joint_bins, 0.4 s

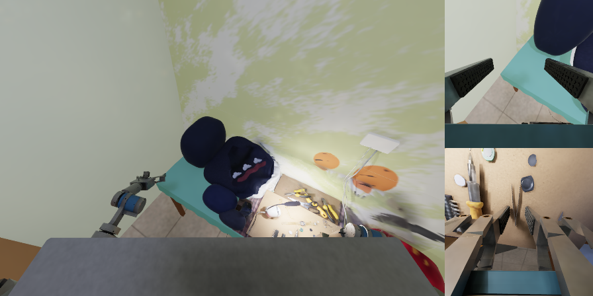R joints 85 -72 -76 -75 20 75 4, 212 -483 23, 0 1 -100, -38 -92 -1, 32. L joints -79 -90 103 -102 17 45 -19, 570 403 223, 75 1 -67, 2 -100 0, 93. Torso joints 248. Base. Camera 51 -1 1011, 69 0 -73, 0 -100 -1

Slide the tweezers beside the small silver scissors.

129 128 128 132 128 125 127 92 128 128 128 128 128 128 128 254 128 128 128 128
